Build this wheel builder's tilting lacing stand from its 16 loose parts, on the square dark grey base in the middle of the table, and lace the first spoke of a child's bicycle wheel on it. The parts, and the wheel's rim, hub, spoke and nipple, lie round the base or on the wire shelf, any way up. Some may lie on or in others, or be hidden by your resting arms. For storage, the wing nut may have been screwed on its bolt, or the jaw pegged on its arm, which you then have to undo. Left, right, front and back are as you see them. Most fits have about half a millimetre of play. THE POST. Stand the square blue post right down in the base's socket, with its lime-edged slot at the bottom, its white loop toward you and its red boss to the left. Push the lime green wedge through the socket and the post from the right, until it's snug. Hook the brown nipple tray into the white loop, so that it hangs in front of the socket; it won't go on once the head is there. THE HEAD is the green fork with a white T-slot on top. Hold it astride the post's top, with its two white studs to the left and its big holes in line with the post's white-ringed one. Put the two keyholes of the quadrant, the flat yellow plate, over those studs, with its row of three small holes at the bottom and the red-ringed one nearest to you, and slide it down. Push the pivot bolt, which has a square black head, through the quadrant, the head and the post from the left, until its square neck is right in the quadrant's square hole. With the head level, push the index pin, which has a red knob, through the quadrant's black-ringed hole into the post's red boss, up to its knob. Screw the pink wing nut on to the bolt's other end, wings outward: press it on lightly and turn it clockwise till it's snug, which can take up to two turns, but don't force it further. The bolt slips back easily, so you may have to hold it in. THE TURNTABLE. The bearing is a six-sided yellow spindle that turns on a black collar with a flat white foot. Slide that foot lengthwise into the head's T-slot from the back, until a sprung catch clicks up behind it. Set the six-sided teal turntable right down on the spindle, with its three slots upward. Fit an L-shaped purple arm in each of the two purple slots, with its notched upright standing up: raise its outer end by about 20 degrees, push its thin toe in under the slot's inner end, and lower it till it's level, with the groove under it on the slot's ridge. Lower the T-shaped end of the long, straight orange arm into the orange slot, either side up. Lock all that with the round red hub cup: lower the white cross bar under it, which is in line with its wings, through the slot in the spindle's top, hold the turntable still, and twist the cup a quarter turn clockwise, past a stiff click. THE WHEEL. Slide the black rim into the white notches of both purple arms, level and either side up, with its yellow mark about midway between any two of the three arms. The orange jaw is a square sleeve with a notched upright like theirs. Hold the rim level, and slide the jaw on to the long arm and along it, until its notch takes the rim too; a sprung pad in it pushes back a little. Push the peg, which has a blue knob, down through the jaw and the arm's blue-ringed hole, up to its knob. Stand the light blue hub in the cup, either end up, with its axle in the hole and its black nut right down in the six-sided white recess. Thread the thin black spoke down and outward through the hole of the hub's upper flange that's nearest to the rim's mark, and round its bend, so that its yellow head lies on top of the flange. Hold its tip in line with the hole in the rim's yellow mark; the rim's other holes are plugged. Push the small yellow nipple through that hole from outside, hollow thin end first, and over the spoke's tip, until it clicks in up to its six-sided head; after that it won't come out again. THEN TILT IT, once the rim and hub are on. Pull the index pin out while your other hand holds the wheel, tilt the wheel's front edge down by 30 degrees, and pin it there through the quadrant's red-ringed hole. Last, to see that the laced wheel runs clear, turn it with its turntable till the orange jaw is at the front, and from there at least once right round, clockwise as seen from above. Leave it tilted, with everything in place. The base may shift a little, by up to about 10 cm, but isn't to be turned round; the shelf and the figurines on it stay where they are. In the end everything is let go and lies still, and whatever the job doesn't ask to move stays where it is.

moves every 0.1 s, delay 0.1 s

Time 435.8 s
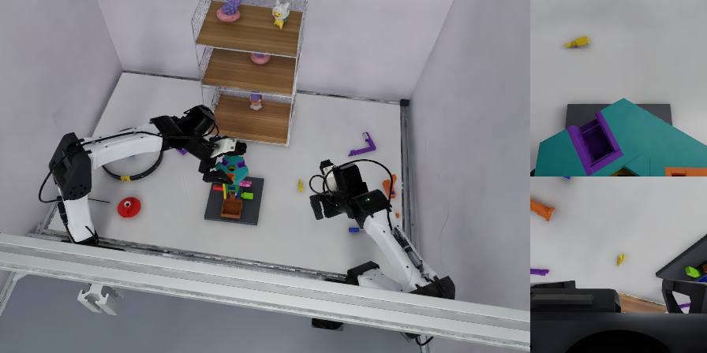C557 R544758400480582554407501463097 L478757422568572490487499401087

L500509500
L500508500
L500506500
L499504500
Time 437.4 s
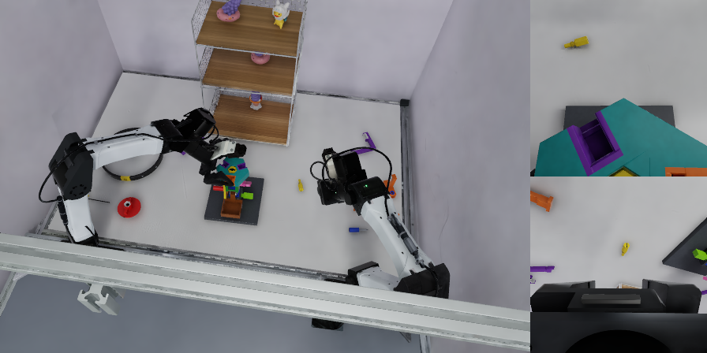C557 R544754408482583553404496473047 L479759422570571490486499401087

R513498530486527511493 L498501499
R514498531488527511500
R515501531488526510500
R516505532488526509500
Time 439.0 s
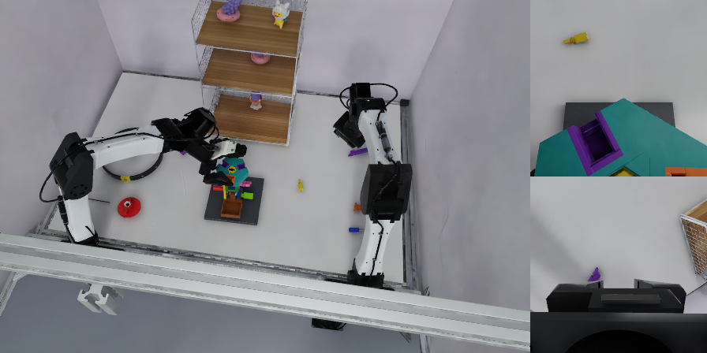C557 R564761456493594534428472564035 L478759422568572490487499401087

R526528511490520506500
R522522510492517505500
R525526511491518505500
R526529508490519505500
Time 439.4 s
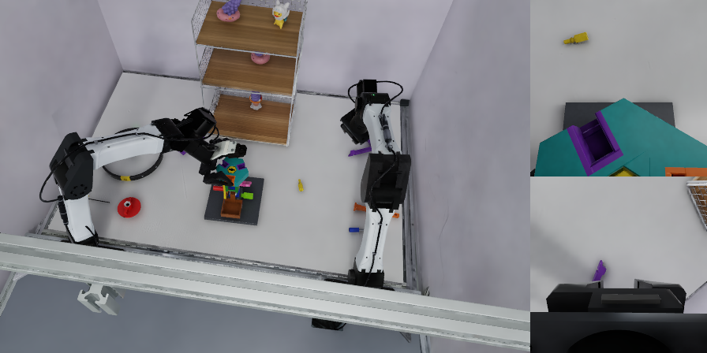C557 R569766461494595530439473574035 L478759422568572490487499401087

R523524507491516505500
R527530506491517505500
R526531504491517505500
R524529504492516505500
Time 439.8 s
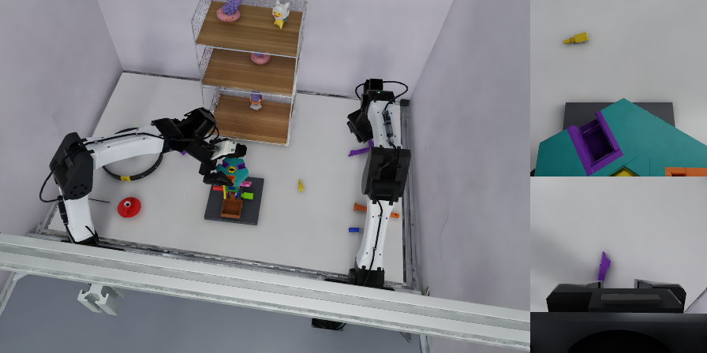C557 R576773467495596527451474583035 L478759422568572490487499401087

R521530502492514504500
R516528498493511503500
R512525495493509503500
R510521495494507502500
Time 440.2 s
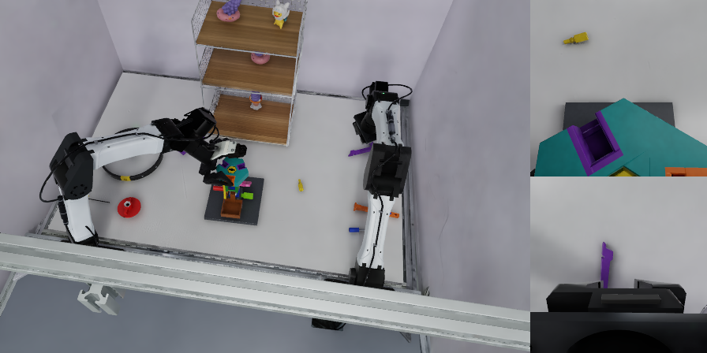C557 R581781470495597523463477590035 L478759422568572490487499401087

R509518497495506502500
R510516497496505501500
R509515497496505501500
R510515497496505501500
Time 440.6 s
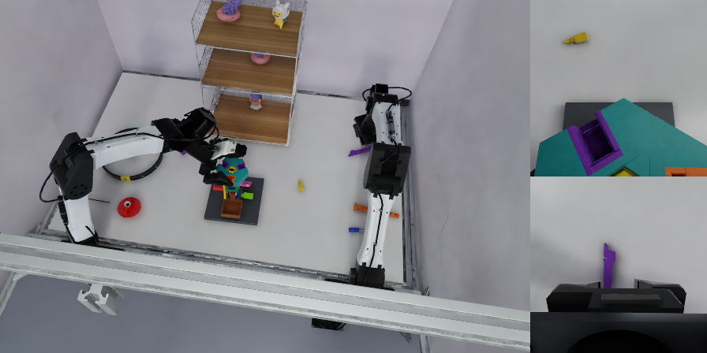C557 R582784471494597522466478591035 L478759422568572490487499401087

R510515498497505501500
R510515497497504501500
R509512496497504501500
R507510495497503501500
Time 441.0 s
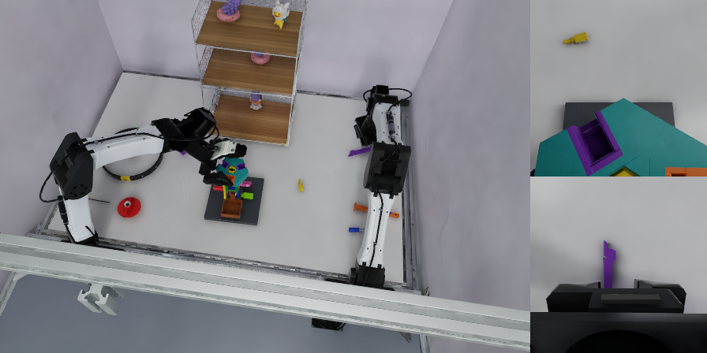C557 R583786472494598521468478592035 L478759422568572490487499401087

R506510495497503501500
R506509495497503501500
R506509495497503501500
R506509494497502501500
R505508495497502501500
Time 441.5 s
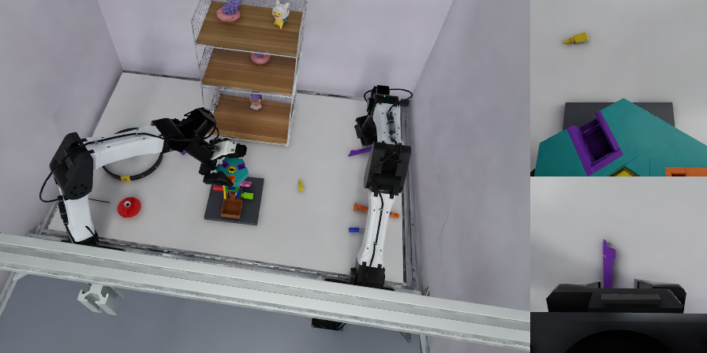C557 R584787472494598521469478592035 L478759422568572490487499401087

R503506495497501500500
R500504496
R499502496
R498500497
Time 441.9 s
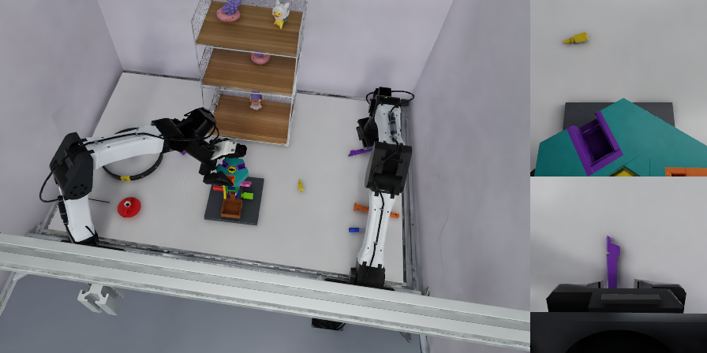C557 R585789471494598520470479593035 L478759422568572490487499401087

R499499497
R499499498
hold
hold
hold
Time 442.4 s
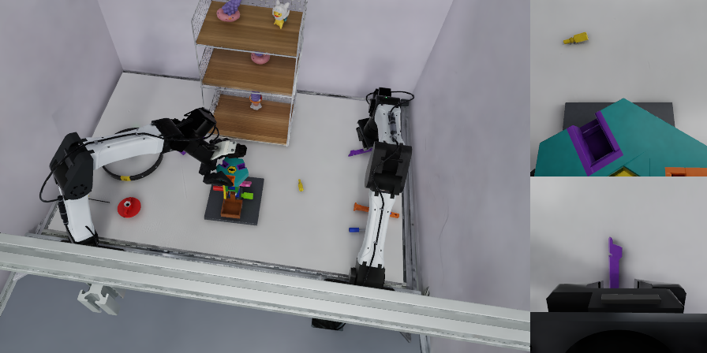C557 R585789470494598519470480593035 L478759422568572490487499401087

hold
R500499502
R500499502
hold
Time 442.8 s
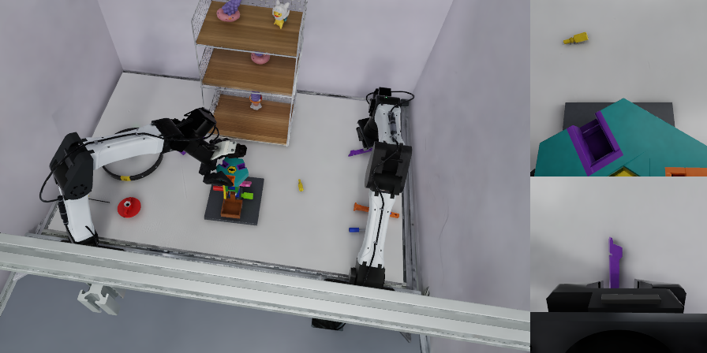C557 R585789471494598519470480593035 L478759422568572490487499401087

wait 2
R500507502
R500512504501500500500
R500516505
R500518505
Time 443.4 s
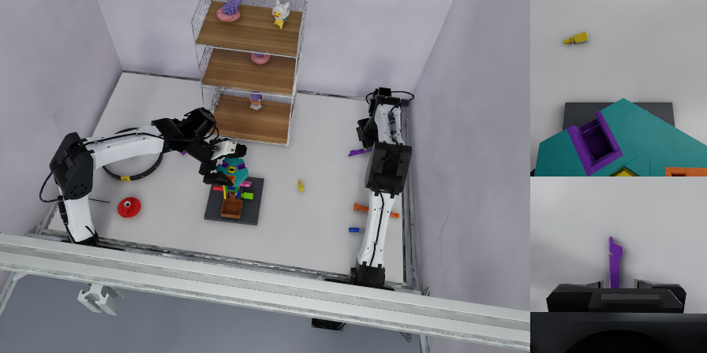C557 R585789471494598519470480593035 L478759422568572490487499401087

R499517504
R499517502
R499517500
R498518499
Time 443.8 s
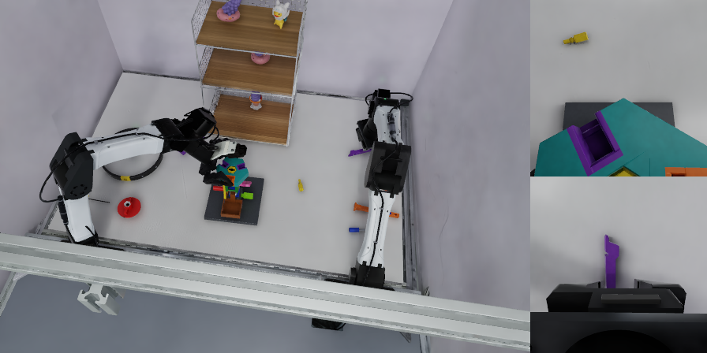C557 R586792472494598520470479593035 L478759422568572490487499401087

R498519498
R498516499
R498513499
R499510499
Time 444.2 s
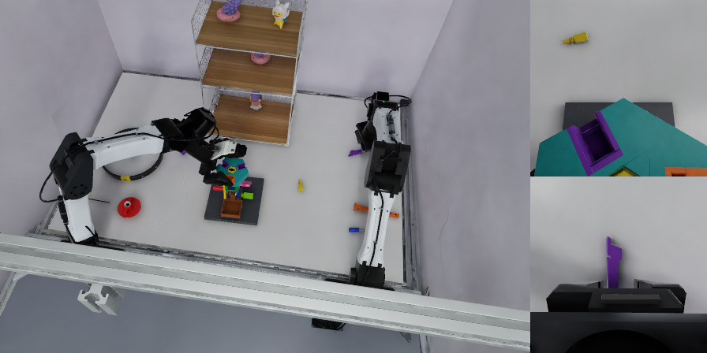C557 R585795472494598520470479593035 L478759422568572490487499401087

R499509498
R499509498
R499508497
R499506498
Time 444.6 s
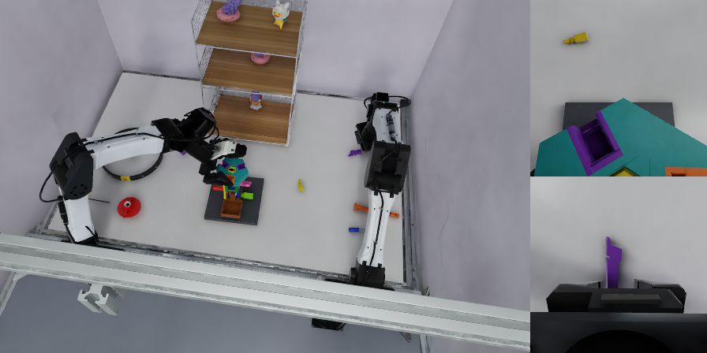C557 R585796472494598520470479593035 L478759422568572490487499401087

R499504499
hold
hold
hold
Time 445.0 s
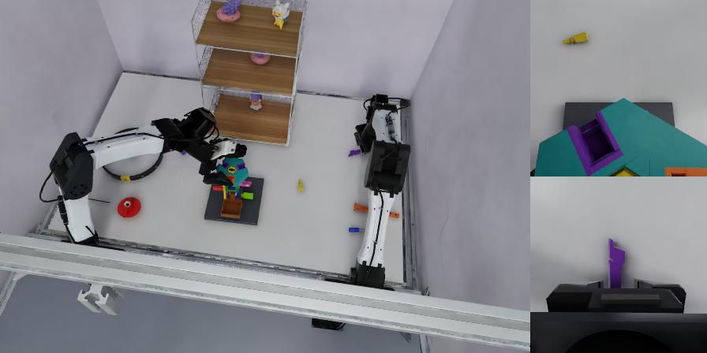C557 R585797472494598520470480593035 L478759422568572490487499401087

hold
hold
R500500497498500500466
R500500494497501500466
